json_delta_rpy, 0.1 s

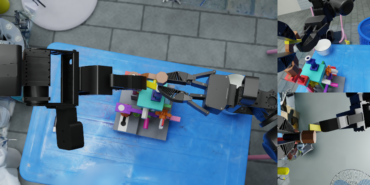R 367 -55 254, 18 98 -1, 98 -18 -1, 14. L 354 6 315, 13 -72 -68, 13 70 -71, 25. Camera 172 0 1089, 21 0 -98, 1 -100 0

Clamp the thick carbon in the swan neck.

{"right": {"grip": 0.00}, "left": {"position": {"x": -0.3, "y": 0.6, "z": -1.1}, "grip": 0.26}}
